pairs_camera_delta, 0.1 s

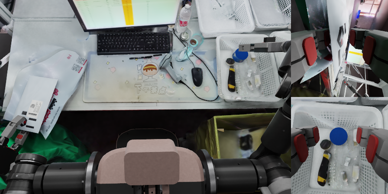R 563 -263 1068, -2 -23 97, 100 -2 1, 94. L -626 122 1044, 28 -83 48, -3 -51 -86, 52. Camera 1121, 0 -26 -97

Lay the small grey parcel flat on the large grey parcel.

R: position x=+0 y=+0 z=+0 grip=-1 | L: position x=-6 y=+21 z=-4 rotation rx=-1.5 ry=-0.8 rz=-0.8 grip=+2
